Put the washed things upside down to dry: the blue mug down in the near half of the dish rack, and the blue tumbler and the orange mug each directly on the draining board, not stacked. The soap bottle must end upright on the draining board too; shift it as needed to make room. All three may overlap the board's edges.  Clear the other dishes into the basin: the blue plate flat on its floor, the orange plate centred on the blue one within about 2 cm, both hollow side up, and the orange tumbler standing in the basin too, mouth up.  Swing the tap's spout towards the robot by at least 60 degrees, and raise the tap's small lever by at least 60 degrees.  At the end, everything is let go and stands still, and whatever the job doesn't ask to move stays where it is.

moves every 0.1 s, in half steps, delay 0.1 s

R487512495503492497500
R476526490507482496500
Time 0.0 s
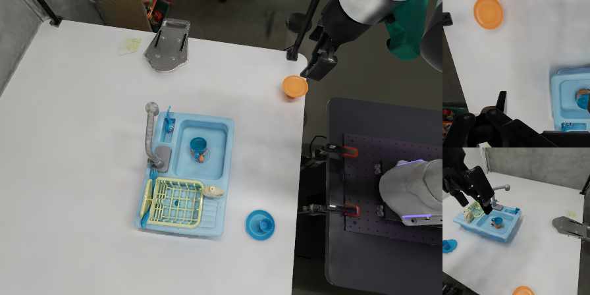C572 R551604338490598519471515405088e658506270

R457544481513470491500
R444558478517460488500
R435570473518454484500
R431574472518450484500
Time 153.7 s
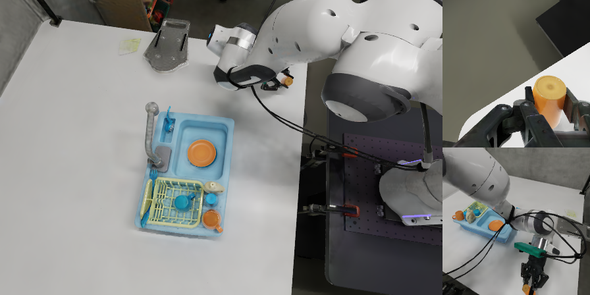C572 R568687380582555489454555431036e566572313

R468488490546536505490
R469488492546536505490
R469490490544538505490
R469492490544538507490
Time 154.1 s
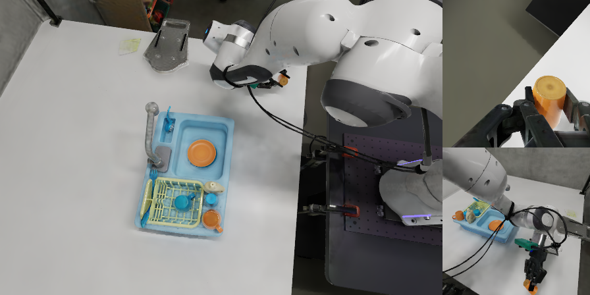C572 R564685380580559490443569455036e565571311

R468492490542538506490
R467494492542538506490
R465494491542540506490
R465496491542540506490
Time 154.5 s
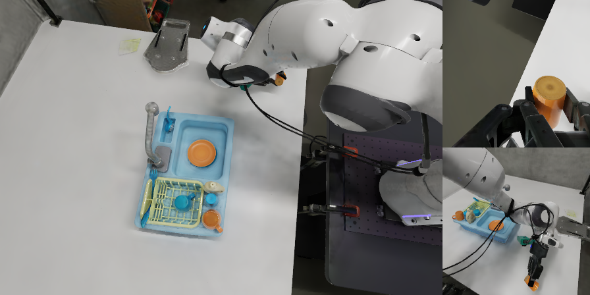C572 R561685380577563491436575483036e564570309

R463496493542540506490
R463498493542540506490
R462500495540540506490
R462500495540540506490
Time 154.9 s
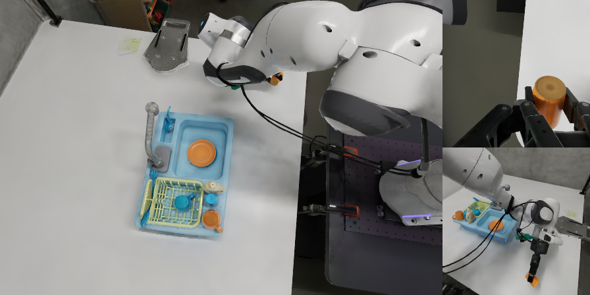C572 R557684380574567491434574513036e564570307

R460502496540540506490
R460504496540540506490
R459508498538540505490
R459510498538542505490
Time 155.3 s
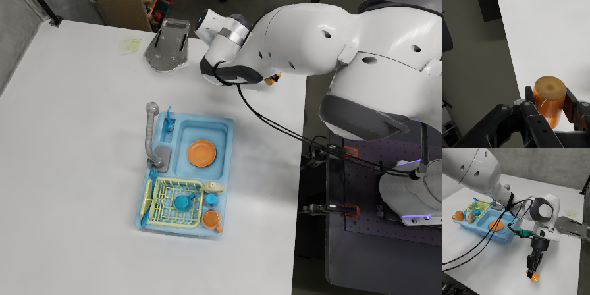C572 R552683379570571492439566545036e563570305

R459514500538542505490
R459516500538542505490
R459518500538540505490
R459518500536540505490
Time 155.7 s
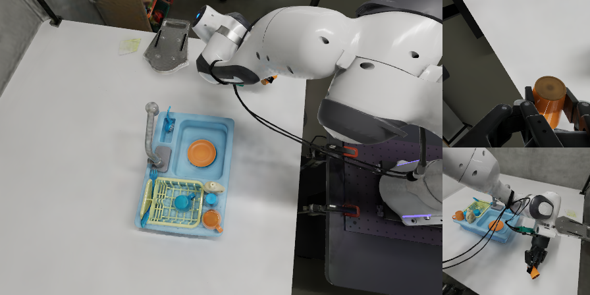C572 R548684380567574492448554566036e562570304

R459520500536542505490
R457520499535542507490
R456522501535542507490
R457524499533542506490
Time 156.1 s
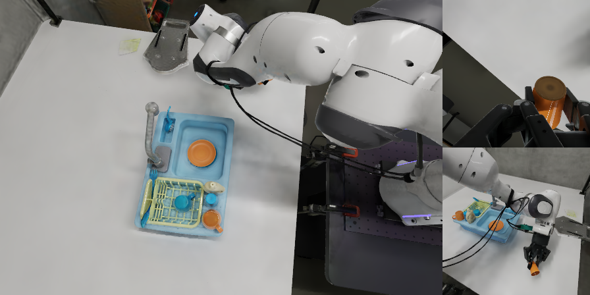C572 R544685380563577493463537585036e561572302

R457526499533542506490
R457528499532544506490
R459530500532544506490
R457532499532544506490
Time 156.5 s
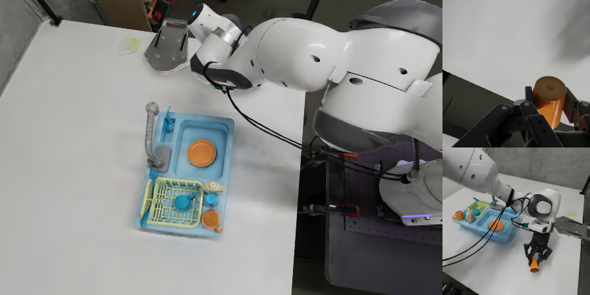C572 R539688380559580494486517598036e561575302

R457536499532542506490
R457540498530542505490
R466544496519530505490
R472546495511518505490
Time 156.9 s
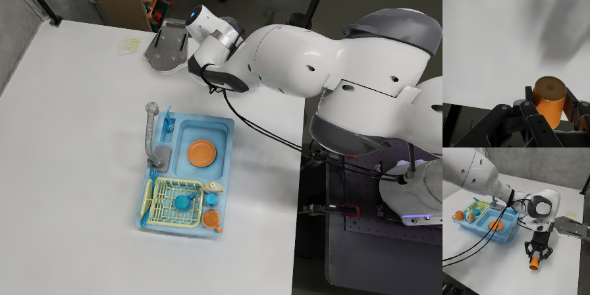C572 R535692381557582495505502600036e560578301

R481544495505510503490
R483540496501506502490
R483538496
R481536495497504503490
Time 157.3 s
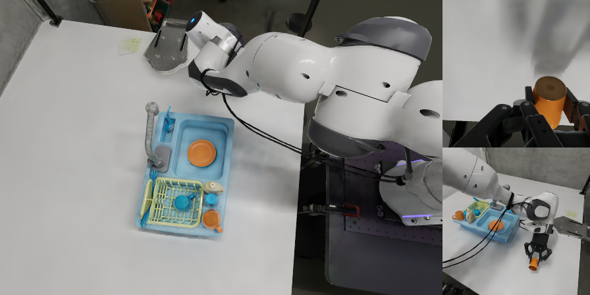C572 R534695381557582497508498600036e560581302

R481536495497504503490
R483534496497504503490
R483528496495502505490
R483522496495502505490
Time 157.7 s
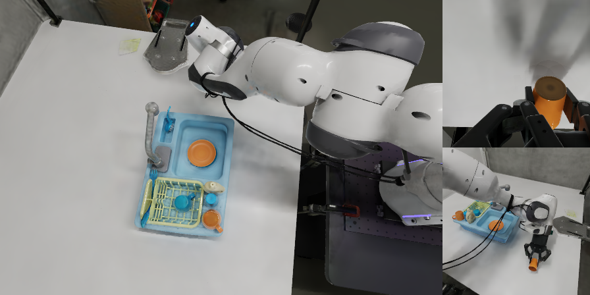C572 R534698381557582497510497599036e560583302

R483518494495502505490
R483516494495502505490
R485516494493502504490
R487516495493500502490
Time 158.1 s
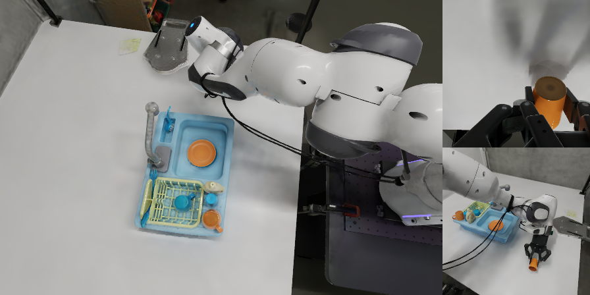C572 R533699381556583497510497599036e561584303

R493512494
R498506491
R501500490
R500496492
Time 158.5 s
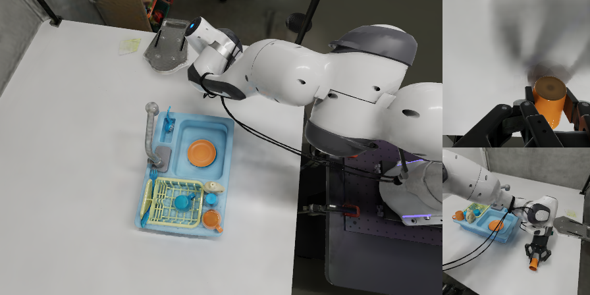C572 R532701381555583495511499599036e561586304

R500494494
R501496496
R502498499
hold
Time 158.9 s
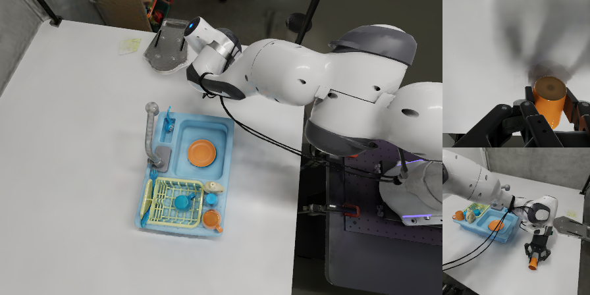C572 R532700380555583495510500599036e561586304

hold
hold
hold
hold
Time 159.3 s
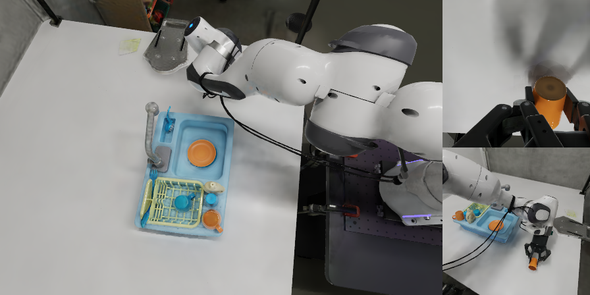C572 R532701380555583494510500599036e561585304

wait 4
R498488485
R494476474
R487476447500506500490
R481478429502510500490
R484484434502512499490
R487490437502512499490
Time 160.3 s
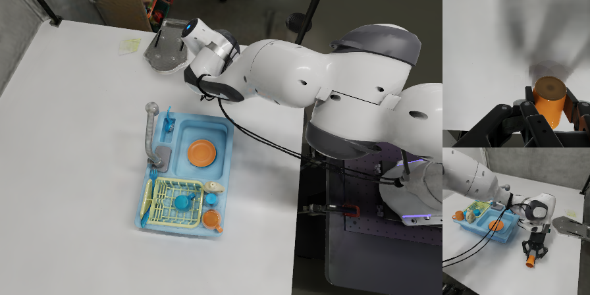C572 R529699374555583493511501599036e560583301

R491496446502514499490
R496498460504512499490
R496502466504512499490
R497504470504510499490
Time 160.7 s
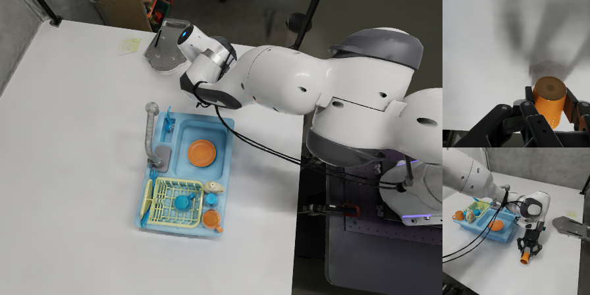C572 R527699368555583491513501599036e559582298

R498502477504508499490
R499504481504508499490
R498504483504508499490
R498504485504506499490
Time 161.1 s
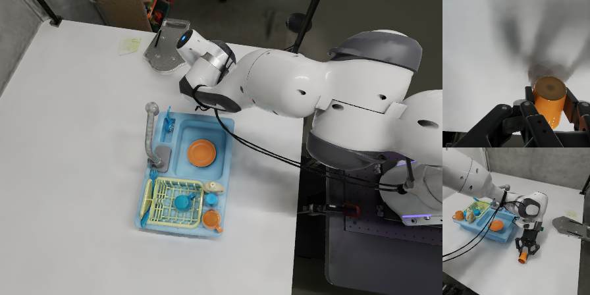C572 R527700365555583490515502599036e559582297

R499506487506506500490
R498504491506506500514
R500502494506506500513
R499500496506506500513
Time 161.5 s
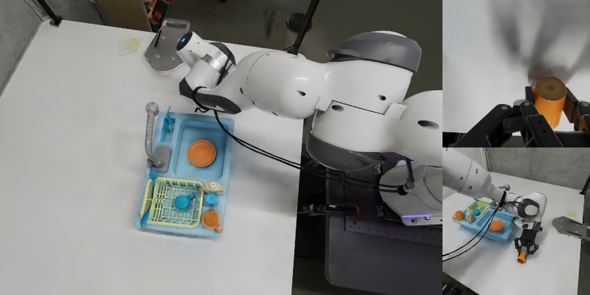C572 R527701364555583490515502599041e559582297

R500500498506506500508
R500500498506506500500
R500500498506506500500
R500500498506504501500
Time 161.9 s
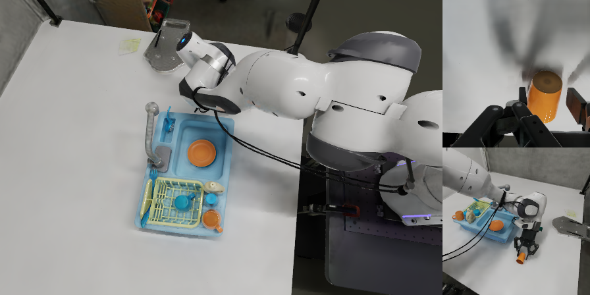C572 R527701363555583490516501599049e559582296

hold
hold
R499498506
R499496506
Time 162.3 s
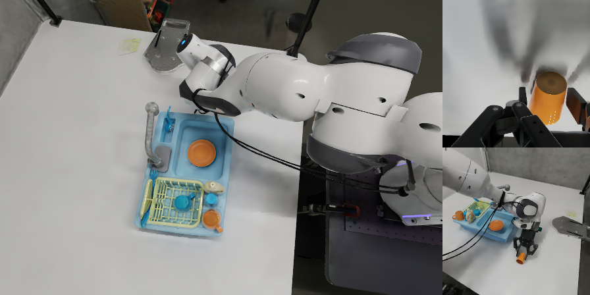C572 R527701363555583491517500598049e558581295

R499498506501500511500
R499500504503500519500
R502500500504498532500
R503498495504496542500
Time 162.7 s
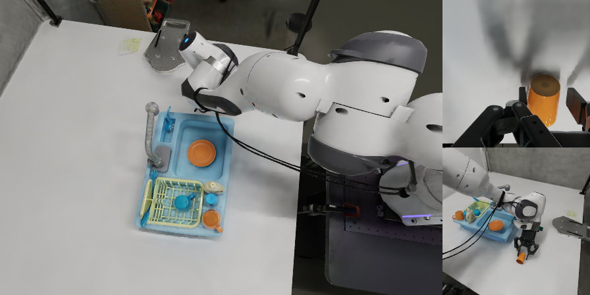C572 R525702365548588493519497598049e558577293

R507494489502496548500
R511490482501496552500
R510490478503494554500e522396485
R508488477503494554500e530400503
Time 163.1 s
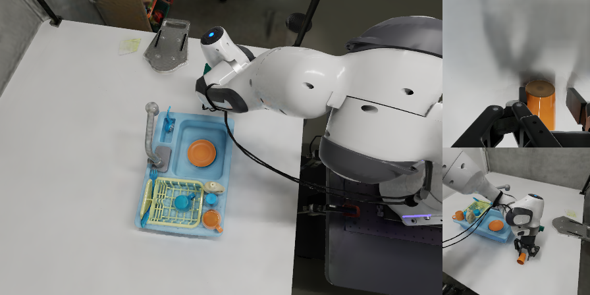C572 R525703366524597498520497598049e559566290

R505488479503492554500
R501486482503492554500
R497486487502492556500
R493482494504492559500
